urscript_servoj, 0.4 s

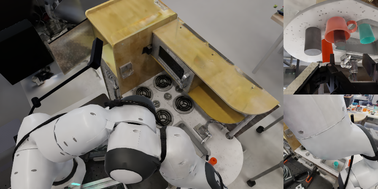R joints -25 50 -21 -112 95 125 -146, 492 -326 107, 60 34 -73, -45 89 4, 52. Camera 181 -303 1152, 27 42 -86, 84 -54 0
servoj([-0.4353, 0.8709, -0.3726, -1.9554, 1.6629, 2.1823, -2.5547])
rq_move(105)

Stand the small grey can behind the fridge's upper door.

servoj([-0.4261, 0.8523, -0.3814, -1.9831, 1.7026, 2.2063, -2.6044])
rq_move(104)
